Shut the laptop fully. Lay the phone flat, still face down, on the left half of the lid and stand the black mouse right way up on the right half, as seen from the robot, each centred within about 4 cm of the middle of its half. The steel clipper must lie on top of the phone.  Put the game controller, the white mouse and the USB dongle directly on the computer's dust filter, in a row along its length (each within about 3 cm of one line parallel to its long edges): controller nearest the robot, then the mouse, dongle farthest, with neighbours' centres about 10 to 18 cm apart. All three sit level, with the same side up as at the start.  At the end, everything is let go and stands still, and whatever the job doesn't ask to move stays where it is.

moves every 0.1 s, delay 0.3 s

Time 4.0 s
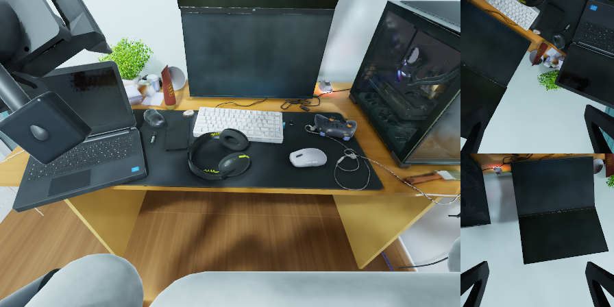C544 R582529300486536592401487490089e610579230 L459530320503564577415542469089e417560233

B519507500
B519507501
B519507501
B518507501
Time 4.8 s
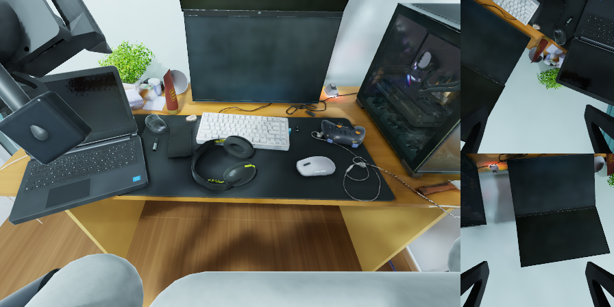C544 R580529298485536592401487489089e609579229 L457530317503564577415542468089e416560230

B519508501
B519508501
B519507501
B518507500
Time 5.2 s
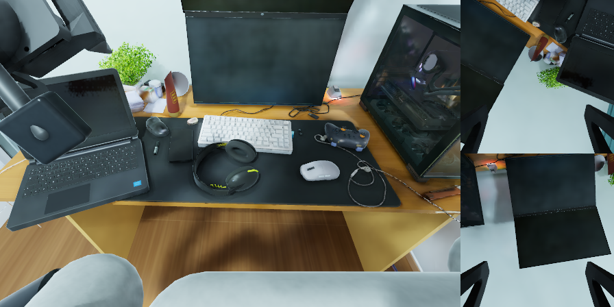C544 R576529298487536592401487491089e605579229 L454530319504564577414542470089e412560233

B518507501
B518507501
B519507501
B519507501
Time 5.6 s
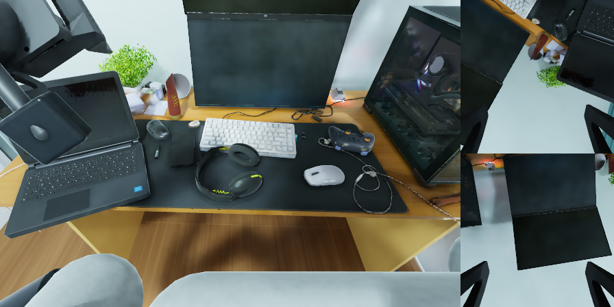C545 R577531297486536592401487490089e606582228 L454532316503564577415542469089e413562230

B519507501
B519507500
B518507500
B518507501
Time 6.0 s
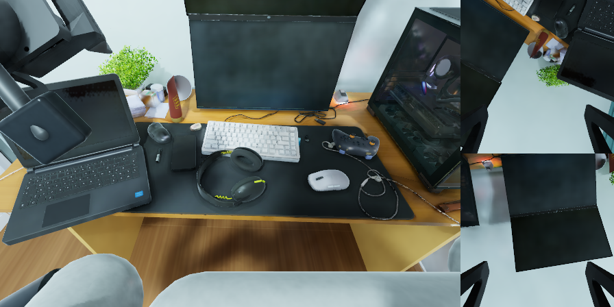C545 R575531296485536592401487489089e605581227 L452532315503564577415542468089e412562228

B518507501
B519507501
B519507500
B519507501
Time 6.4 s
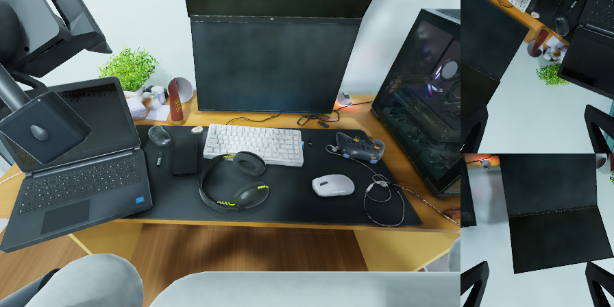C544 R575528299485536592401487489089e605579229 L452529317503564577415542468089e412559230

B519507501
B519507500
B519507501
B518507501
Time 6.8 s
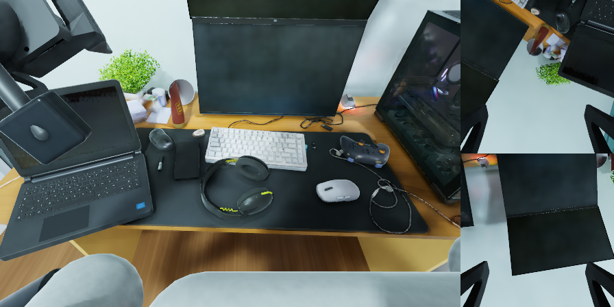C545 R575529299486536592401487490089e604579230 L453530319504564577415542469089e411560233

B518507501
B518507501
B518507501
B519507500
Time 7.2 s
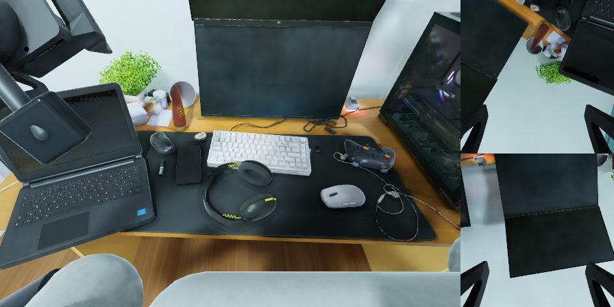C544 R577529300484536592402487488089e608580231 L454530317502564577415542467089e415560230

B519507500
B519507501
B519507501
B519507501
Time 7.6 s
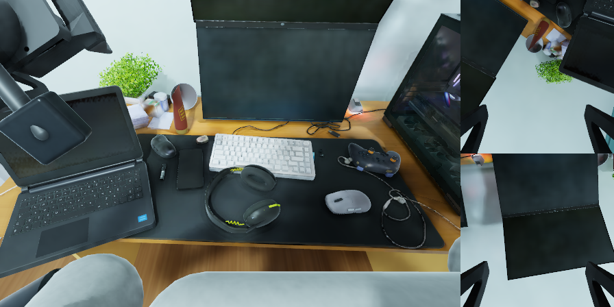C544 R577531295486536592401487490089e606581226 L454532315503564577415542469089e413562228

B519507501
B518507500
B518507500
B518507501
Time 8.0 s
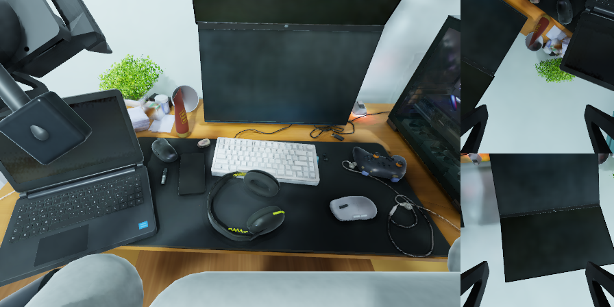C544 R577529301485536592401487489089e607580231 L454530319503564577415542468089e414560232

B518507501
B519507501
B519507501
B519507501
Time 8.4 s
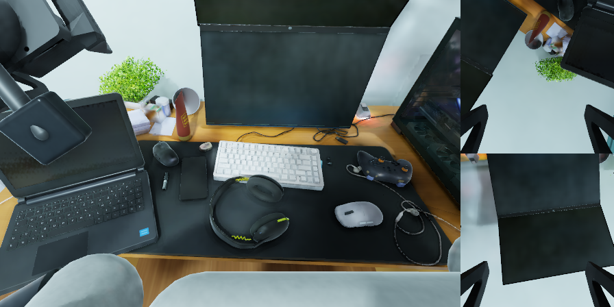C545 R576529298486536592401487490089e605579228 L453530317503564577415542469089e412560230

B519507501
B519507501
B518507500
B518507500
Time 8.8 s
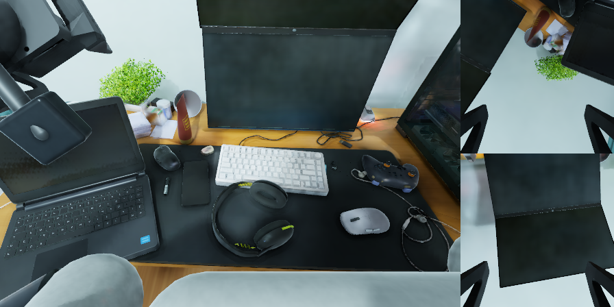C544 R576529298486536592401487490089e605580228 L453530317503564577415542469089e412560230

B518507501
B519507501
B519507501
B514506500
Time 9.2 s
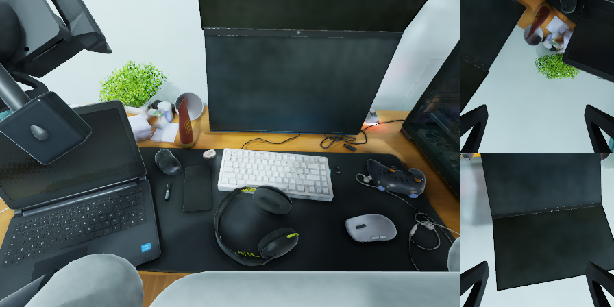C544 R577527296486536592401487490089e606577227 L454528316503564577415542469089e413558229

B509504500
B505502500
hold
hold
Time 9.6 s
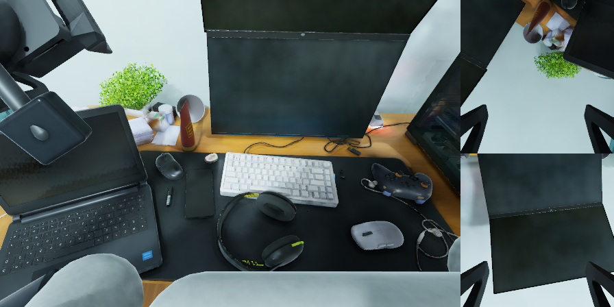C544 R573528298486536592401487490089e603578229 L450529318503564577415542469089e410558231

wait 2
L500499502e499499501
L501497508501503499500e497496505
L502494517501506497500e495491510
L502490527502509496500e492485516
L503489535502511496500e491480522
L504493542501512496500e491476526
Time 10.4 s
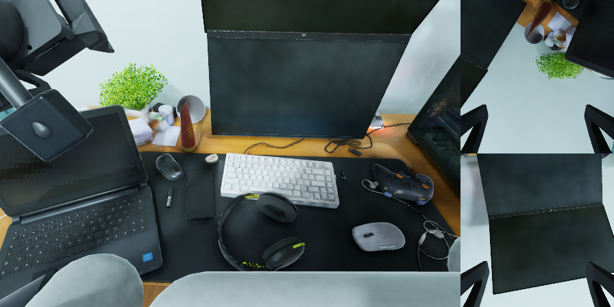C544 R574528298486536592401487490089e603578228 L451529319506564577415543471089e409557232

L504498548499512496500e492473530
L503506553497512497500e494470534
L500516557496512499500e496467536
L497525556494511501500e500466537
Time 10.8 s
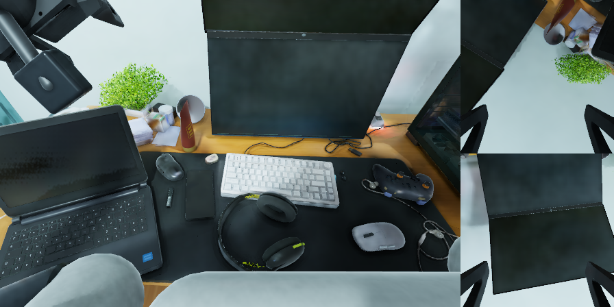C544 R574528298486536592401487490089e603578228 L451526334521562576415549484089e406550241

L492537553491509503500e504465538
L486546548489507505500e508465538
L477553540487506507500e511466537
L467551530486504509500e514467536
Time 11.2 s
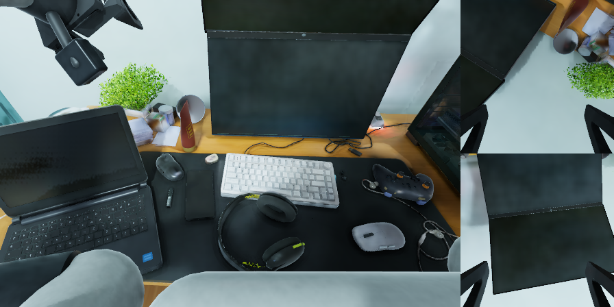C544 R574528298486536592401487490089e603578228 L449535357534567566414551492089e405538255

L458548519485502511500e517468534
L451541508485500513500e519470531
L446530499485498514500e521473528
L444517493486497513500e522475525
